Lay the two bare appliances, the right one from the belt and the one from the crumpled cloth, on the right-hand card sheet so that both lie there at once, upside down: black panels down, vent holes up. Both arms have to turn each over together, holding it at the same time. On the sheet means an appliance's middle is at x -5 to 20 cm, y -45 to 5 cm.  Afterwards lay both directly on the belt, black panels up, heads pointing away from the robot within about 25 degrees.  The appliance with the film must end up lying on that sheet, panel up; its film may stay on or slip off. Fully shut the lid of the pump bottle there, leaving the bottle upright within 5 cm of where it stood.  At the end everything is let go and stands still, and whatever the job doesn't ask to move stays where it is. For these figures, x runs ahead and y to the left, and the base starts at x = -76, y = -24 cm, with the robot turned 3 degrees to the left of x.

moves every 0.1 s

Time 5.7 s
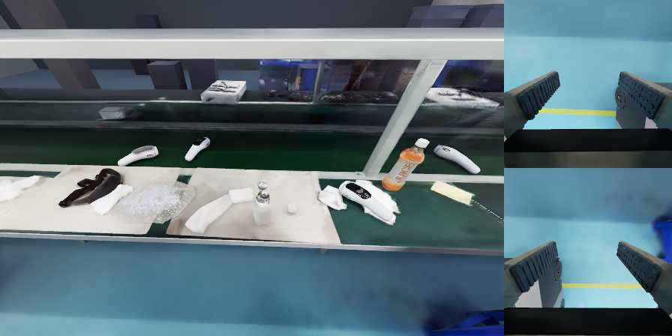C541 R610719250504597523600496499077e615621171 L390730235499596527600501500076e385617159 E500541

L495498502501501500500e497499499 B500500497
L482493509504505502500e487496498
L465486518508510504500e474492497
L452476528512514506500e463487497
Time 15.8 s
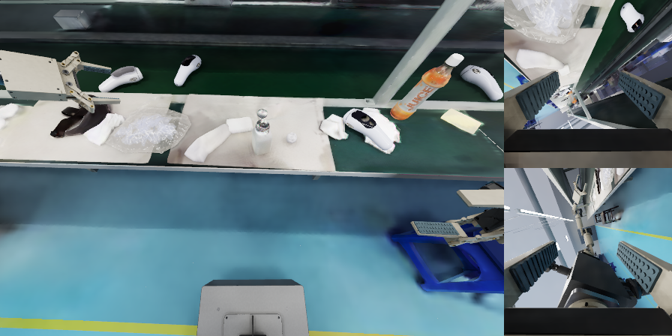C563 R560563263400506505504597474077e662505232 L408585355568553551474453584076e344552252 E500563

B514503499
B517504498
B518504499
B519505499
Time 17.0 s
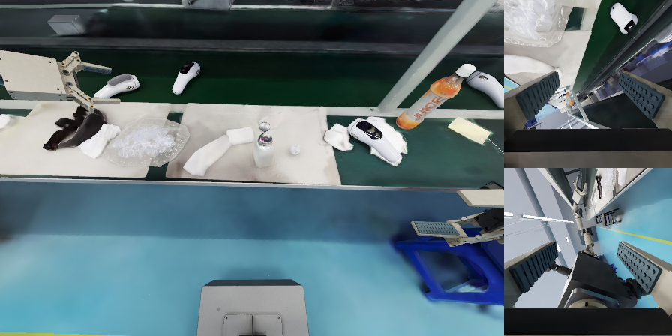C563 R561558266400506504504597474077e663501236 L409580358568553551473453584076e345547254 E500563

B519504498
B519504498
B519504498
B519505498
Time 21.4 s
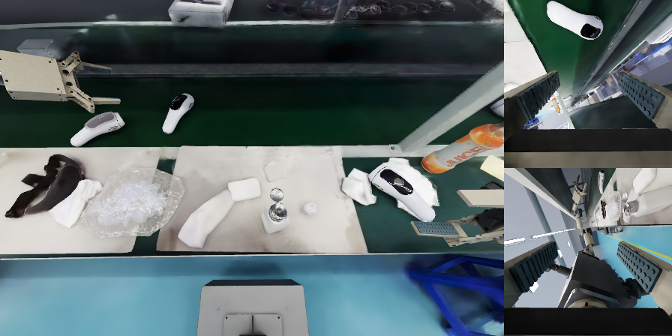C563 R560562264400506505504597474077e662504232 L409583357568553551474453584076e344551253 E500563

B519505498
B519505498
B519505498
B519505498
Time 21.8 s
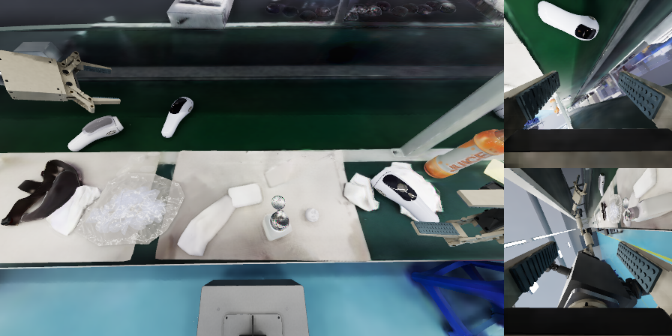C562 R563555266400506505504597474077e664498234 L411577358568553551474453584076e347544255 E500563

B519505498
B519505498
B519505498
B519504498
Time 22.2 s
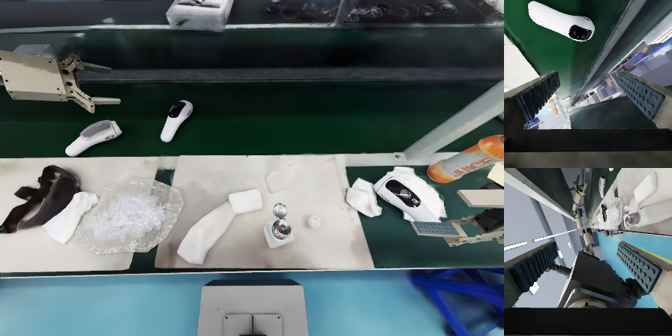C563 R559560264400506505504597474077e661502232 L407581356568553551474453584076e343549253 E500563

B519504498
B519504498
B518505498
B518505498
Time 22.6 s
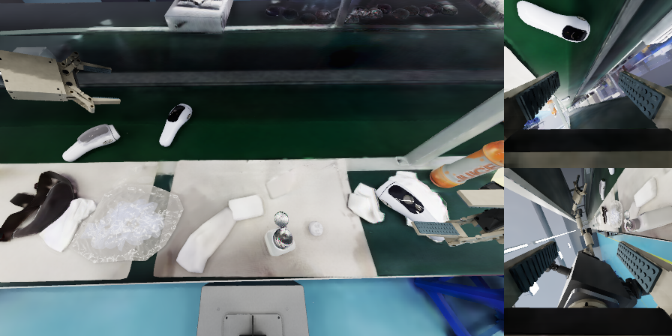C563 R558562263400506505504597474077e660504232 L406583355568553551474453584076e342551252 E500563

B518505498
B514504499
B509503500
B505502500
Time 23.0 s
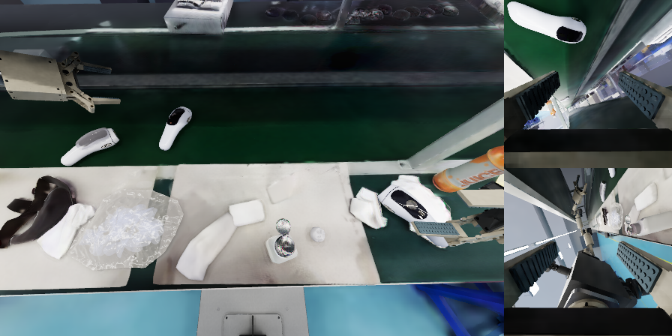C563 R559561261400506505504597474077e661503230 L407582354568553551474453584076e344550251 E500563

hold
hold
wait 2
L506506499501503504500e503498503
L522521496505510515500e511492510
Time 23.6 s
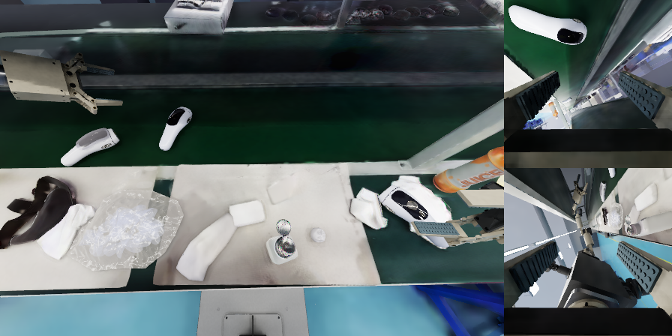C563 R559561261400506505504597474077e661503230 L410585353567556549481449584076e346548252 E500563

L537538491510519528500e520486518
L543551486514528538500e529480523
L539556484518536545500e537474525
L528554485520542549500e543471524
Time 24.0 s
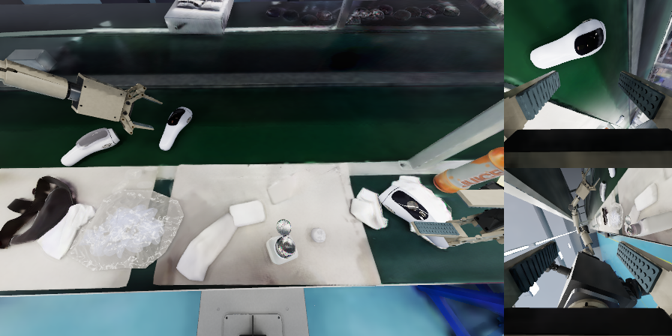C563 R559561261400506505504597474077e661503230 L426608348543582539555443561076e359539261 E500563

L513548488521545550500e546469520
L500537493519546549500e545469514
L491524498516544546500e544472510
L487514502513538539500e537476505
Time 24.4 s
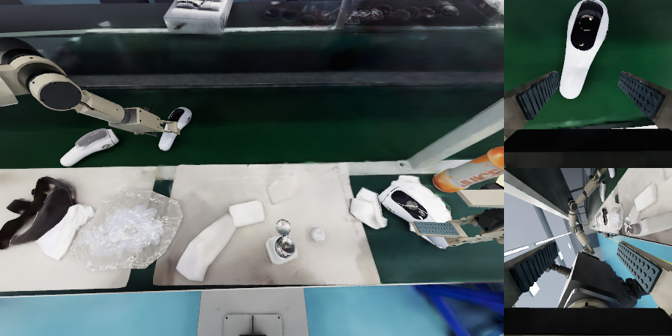C563 R559561261400506505504597474077e661503230 L425623346506588546600497492076e377527268 E500563

L487507504509528529500e528482502
L491502503504516517500e517490501
L497500501501505506500e506496500
hold
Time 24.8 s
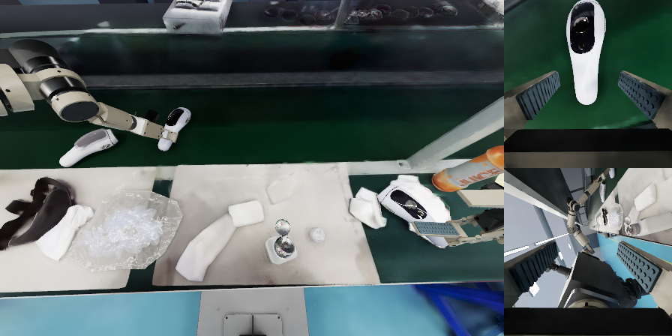C563 R559561261400506505504597474077e661503230 L422624347497586551594520472076e384523268 E500563

hold
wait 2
L498505504
L497509508
L497510508500501500500
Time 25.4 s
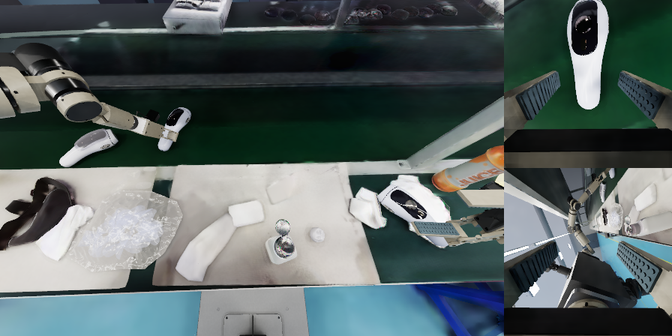C563 R559561261400506505504597474077e661503230 L421626349497586551594520472076e384525269 E500563

L497510508
L498511507
L500512506
L500513506
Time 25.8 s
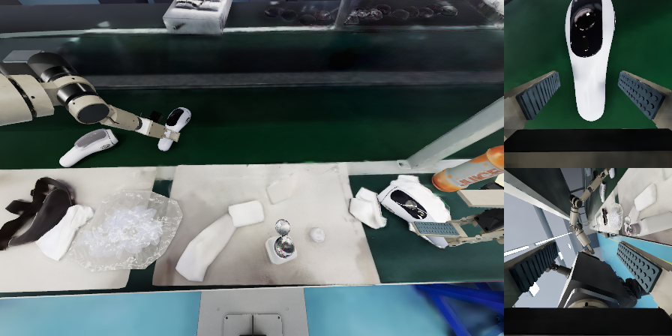C563 R559561261400506505504597474077e661503230 L420631352497586551594520472076e385530270 E500563

L500512506
L500508504
L500506503
L500503501500501500460e498508501
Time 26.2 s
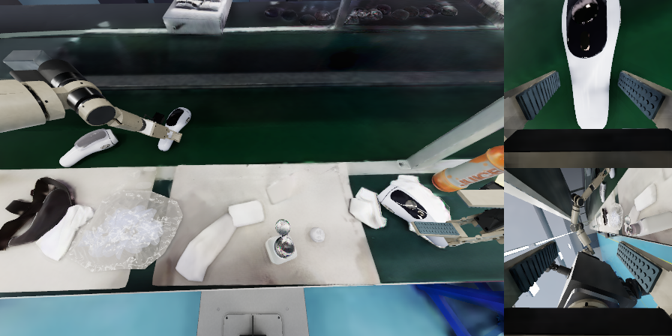C563 R559561261400506505504597474077e661503230 L420634354497586551594520471072e386534271 E500563

L500501500500501500460e497506500
L501501500500500500460
L500501500500500500460
L500501500500500500460
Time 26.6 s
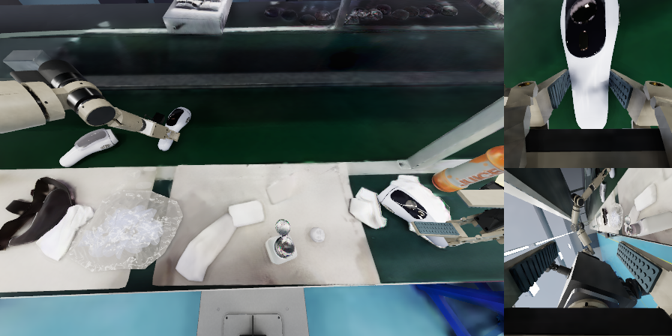C563 R559561261400506505504597474077e661503230 L420634354498586552594520471052e385534271 E500563

L500501500500500500460
L500493500
L500486499
L501480501
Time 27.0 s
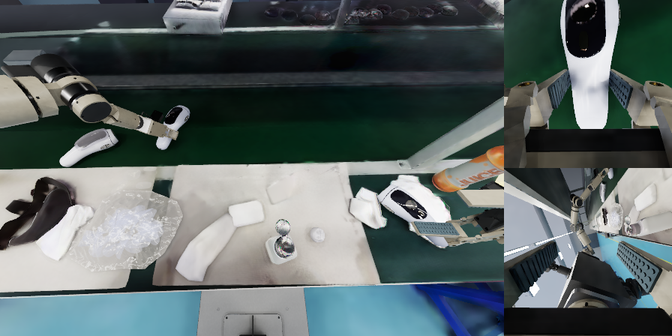C563 R559561261400506505504597474077e661503230 L420630354498586551594520471052e385531270 E500563

L501476501
L506473486504494502490
L511471472508488504490
L512468469509488505490
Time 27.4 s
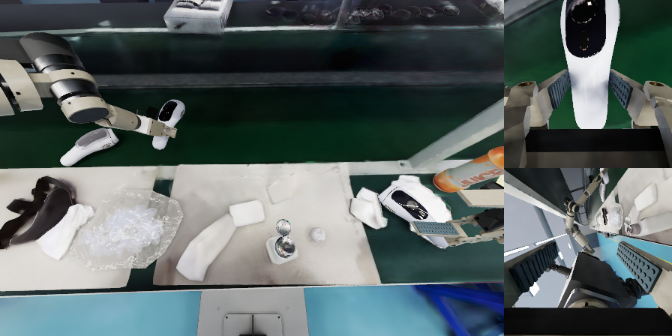C563 R559561261400506505504597474077e661503230 L423619345488582556596525485052e392518267 E500563

L512468469509488505490e537466486
L513469469509488505490e539473484
L515469468509488505490
L514469468509488505490
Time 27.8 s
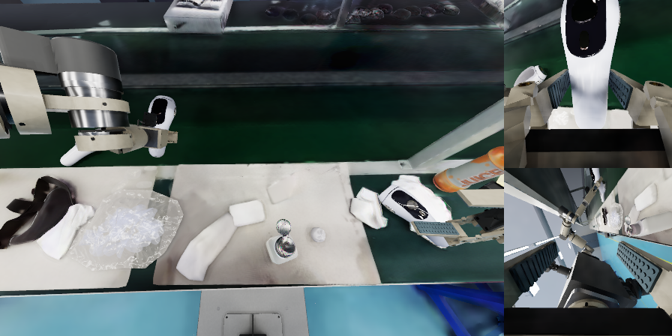C563 R559561261400506505504596474077e661503230 L428605330469572562594533509052e409506260 E500563

L514470468509488505490
L509483483505494502490
L503496498
hold
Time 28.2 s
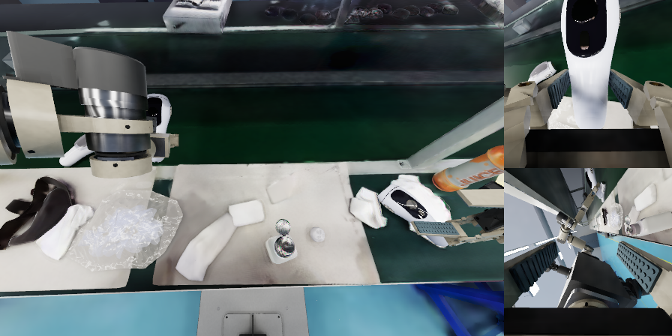C563 R559561261400506505504596474077e661503230 L431599324462567564592535518052e418502255 E500563

hold
hold
L503499500500499499490e501500500
L509497498499497496490e501499498
L517494495498495492490e501496497
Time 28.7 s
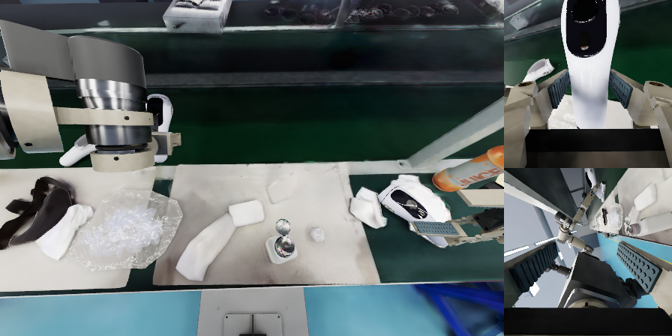C563 R559561261400506505504596474077e661503230 L434598323463570561593531521052e419502254 E500563

L526491492498493488490e501494495
L535488490497492485490e502493494
L545484487496492482490e502492493
L554479485495492479490e502491492
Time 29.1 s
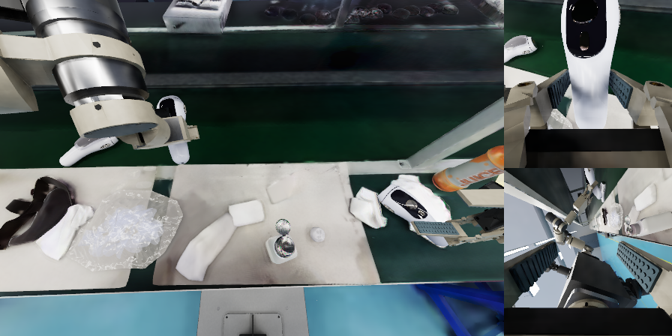C563 R559561261400506505504596474077e661503230 L452593318476581553594507532052e419499251 E500563

L561474483494493477490e502491491
L565468480493495476490e502491491
L567462478493497476490e501491491
L566457478494499477490e502492491
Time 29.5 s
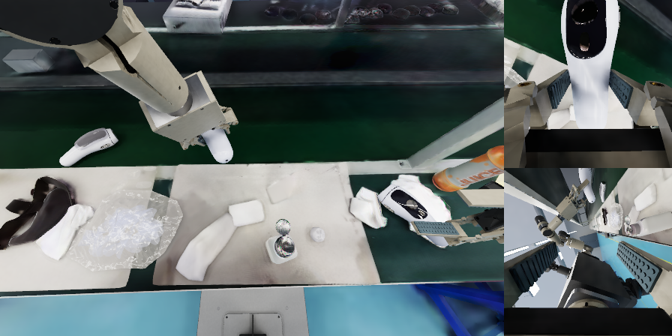C563 R559561261400506505504596474077e661503230 L482578308505591542589476540052e420495248 E500563

L561455477494500479490e502493492
L553456477494501481490e502494493
L543461480495502484490e501495494
L531469485497502488490e501496495
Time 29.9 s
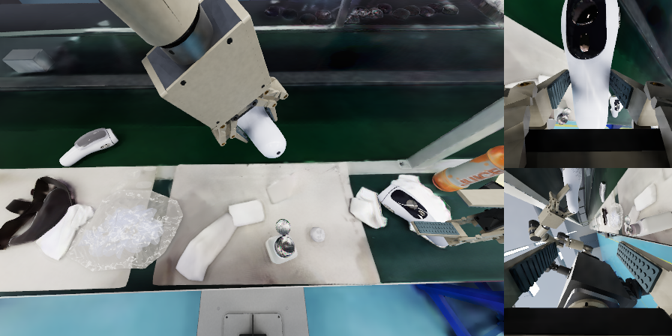C563 R559561261400506505504596474077e661503230 L504560299531589534580456542052e421493245 E500563

L518482491499501494490e501498497
L506493498e501500499
L501499500
hold
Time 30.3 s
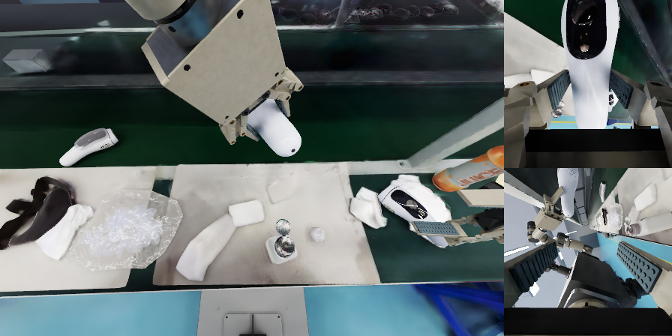C563 R559561261400506505504596474077e661503230 L507557297534588533579454541053e421493244 E500563

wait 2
R499500502e499500502
R497501509498501501500e493500511
R494502517497501502500e485500523
R489503524496501502500e478501532
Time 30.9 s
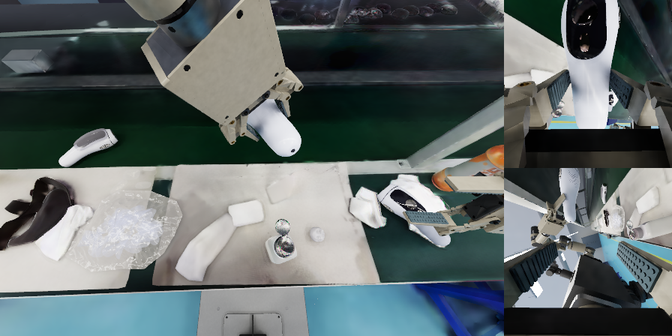C563 R557561267400503506501596471077e656504238 L507557297534588534579454541053e421493244 E500563

R483504531495501504500e471505540
R476505534496501506500e464512547
R468505535496501508500e458519548
R460504535495501511500e453527548
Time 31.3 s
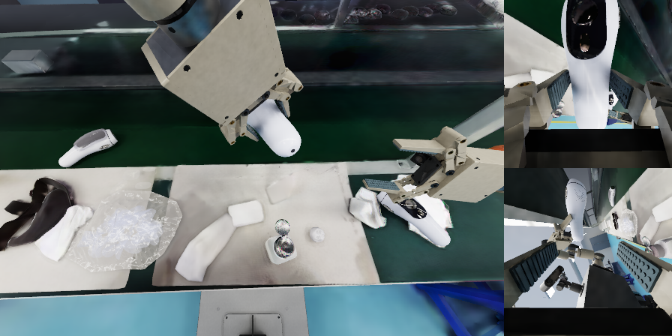C563 R545562283401492509489593464077e639510257 L507557297534588534579454541053e421493244 E500563

R454504532495502513500e448534545
R451502528496503515500e446539538
R451500523495504518500e445544531
R453499518494505519500e446546523
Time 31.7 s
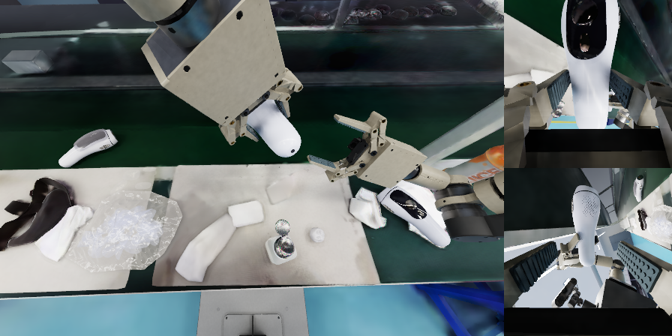C563 R525562296407468517464584459077e616527272 L507557297534588534579454541053e421493244 E500563

R458498514494505519500e449544514
R465497510494506518500e453541507
R473497506494507516500e460535502
R480498504494506514500e468529499
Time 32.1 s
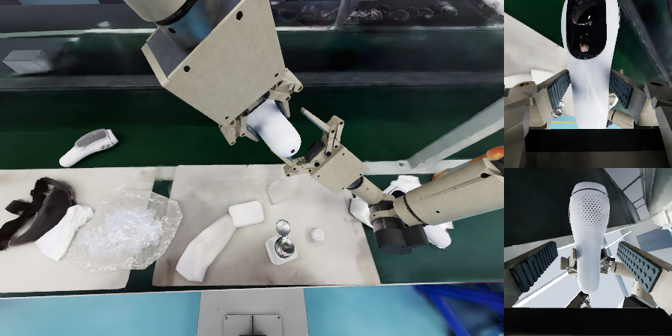C563 R511560301421447530439567458077e597543275 L507557297534588534579454541053e421493244 E500563

R487500502495505510500e476521497
R493500501497503505500e486511498
R497500500e495504499
hold
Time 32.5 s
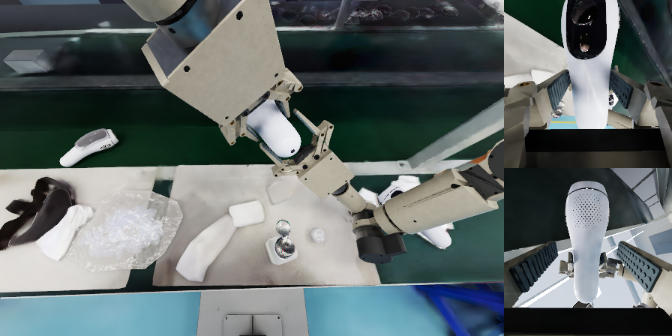C563 R508560301426443535433561458077e591548274 L507557297534588534579454541053e421493244 E500563

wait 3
R496497502
R491493504
R490491505500500501500
R493493504
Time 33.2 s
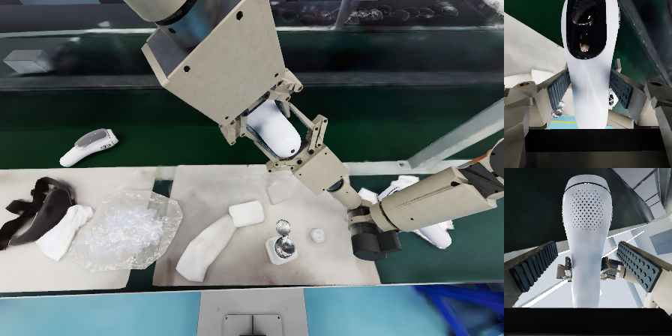C563 R505558303426442535432560458077e590547274 L507557297534588534579454541053e421493244 E500563

R493494504
R491492504
R490491504
R492494504
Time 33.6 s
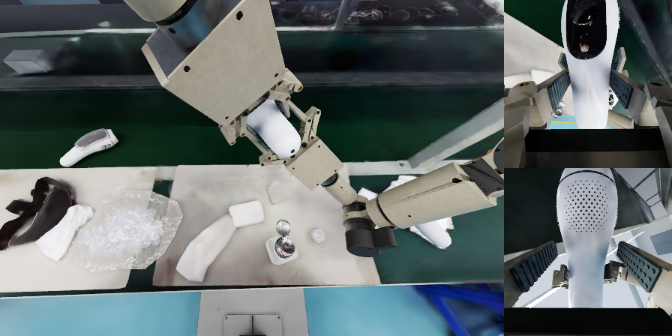C563 R501555305426442535432560458077e588545274 L507557297534588534579454541053e421493244 E500563

R495496503
R496496502
R498498501501500501460
R499499500501500501460
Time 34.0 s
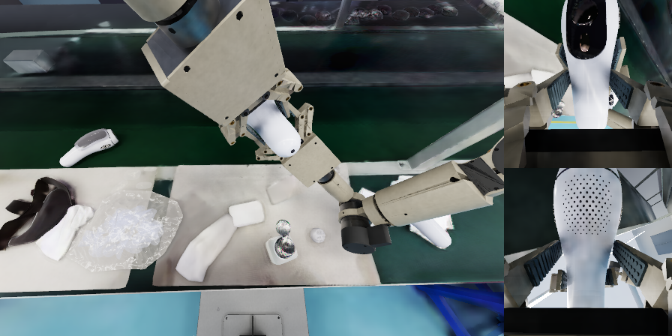C563 R500554306427441535432560458067e587545274 L507557297534588534579454541053e421493244 E500563

R500500500500500500460
R500500500500500500460
R500500500500500500460
R500500500500500500460
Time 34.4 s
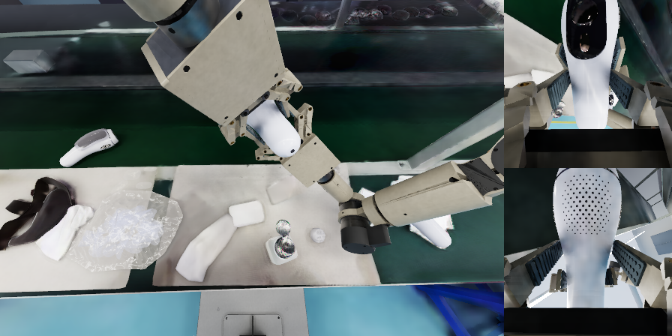C563 R500554306427441535432560458067e588544274 L507557297534588534579454541053e420492244 E500563

R502501499500500495490 L502500499500500495505
R503502498501500491490 L504500498501501491500
R505502497502500487490 L505500497502501487500
R507504496502500483490 L507501496502500484500
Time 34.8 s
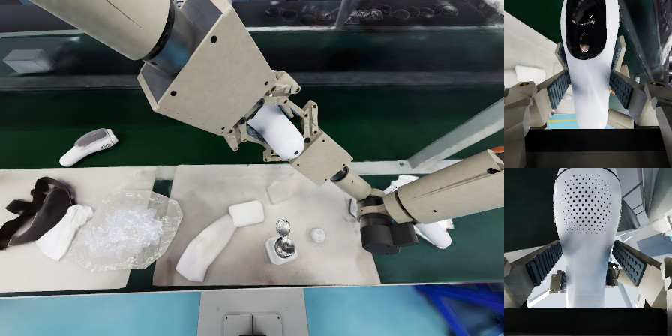C563 R502555305418454534443571459067e591534273 L509558296548580535570441540053e410491246 E500563

R508504496502500483490 L507501496501500483500
R508504497502500483490 L507501496501501483500
R507503497502500482490 L506500496501500483500
R508503497502500482490 L506500497501500483500
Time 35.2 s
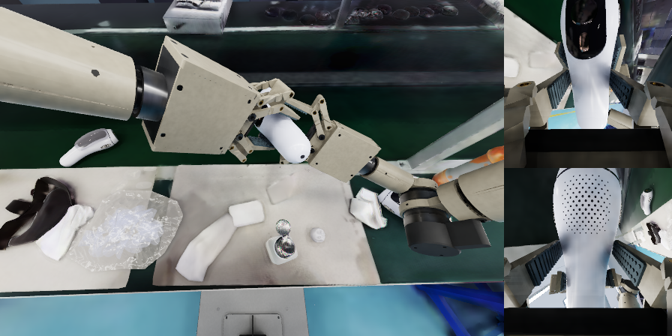C563 R505557303408477533465585461067e595515269 L513558295568563537551423538052e398492250 E500563

R509503496502500483490 L507501497501501483500
R508504496501501483490 L507501497501501483500
R508504496500501483490 L506501497500500483500
R508503496501500483490 L506501497500500483500
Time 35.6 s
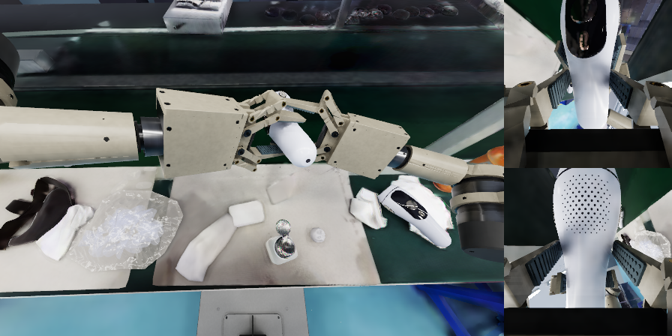C563 R509560302406502534489592462067e595498258 L516558293583542536528411537052e393497254 E500563

R508503496501500482490 L506502497500500483500
R509503496500500482490 L505503497499500483500
R509502496500500483490 L505502497499500483500
R509503496500500483490 L506503497499500483500
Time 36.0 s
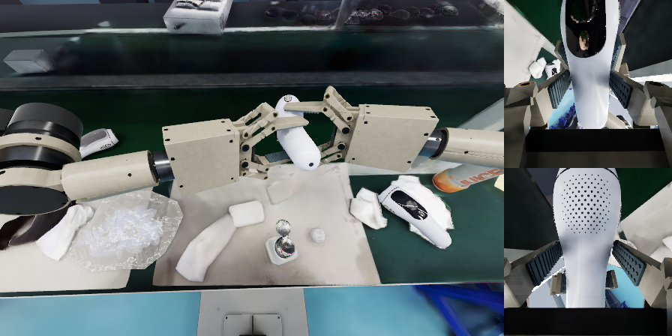C563 R513562300410528534514591461067e592484244 L520558291592517536503407537052e394506261 E500563

R509503496499500482490 L506503497499501483500
R509503496500500482490 L506503497499501483500
R508503497500500484490 L506503498498500484500
R508502497499500485490 L505503498497500485500
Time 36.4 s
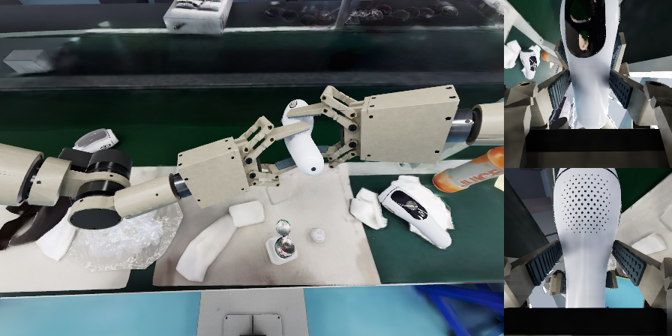C563 R517564298421552534538583459067e589476230 L522558290594493535479411539052e396524269 E500563

R505501497499500490490 L503502499498500490500
R504501498499500491490 L503502499499500491500
R506502497499500489490 L504501499498500489500
R506501497499500490490e487498483 L504502499498500490500
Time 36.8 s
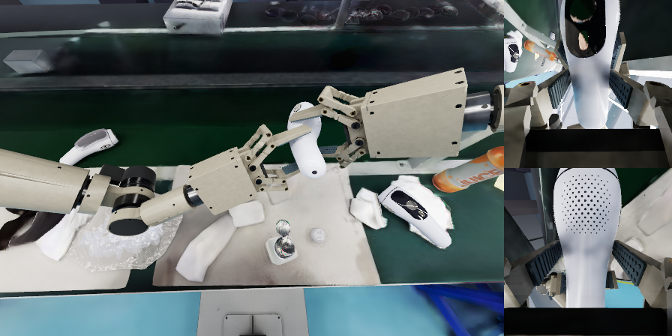C563 R520565297431565533550575458067e586474222 L524558289591479535465416541052e399537271 E500563

R502500499499500494490e490500490 L502502500499500494500
R502501499499500494490 L501502500499500495500
R504501497499500493490 L502502499498500493500
R504501498499500493490 L503502499498500493500
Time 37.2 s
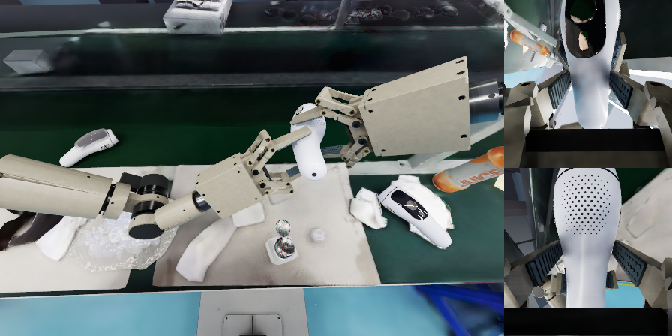C563 R521566297438572532558569456067e582474218 L525558288589470535456421543052e402545271 E500563

R503501498499500493490 L502502500498500493500
R503501498500500494490 L502502500499500495500
R503501499499500495490 L502502500499500495500
R502501498499500495490 L502501500499500495500
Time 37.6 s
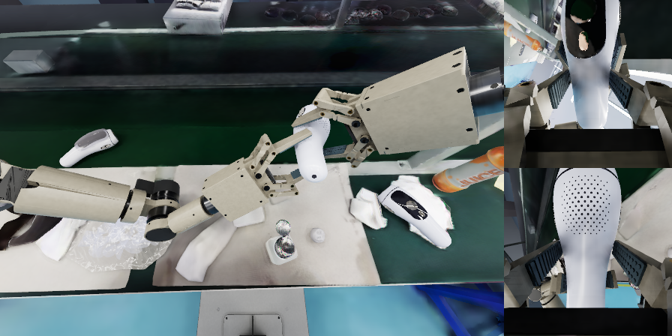C563 R523566296446578531564562455067e578474215 L526558288586462535449426544052e406552271 E500563

R502500498499500496490 L502501500499500496500
R502500499499500496490e501499499 L501501500499500496500
R502501499499500496490e501499499 L501502500499500496500
R501500498499500497490 L501501500499500497500
